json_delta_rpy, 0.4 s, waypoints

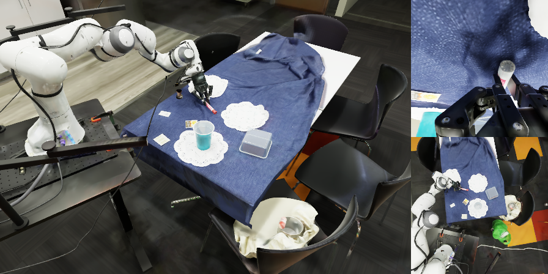R 717 42 18, -3 -62 -79, 100 -3 -1, 17. Camera 24 -1012 939, 40 61 -68, 84 -54 0

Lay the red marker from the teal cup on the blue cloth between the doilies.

{"arm": {"position": {"x": 0.0, "y": 0.1, "z": 0.0}, "rotation": {"roll": 0.3, "pitch": 0.0, "yaw": 0.0}, "grip": 0.34}}
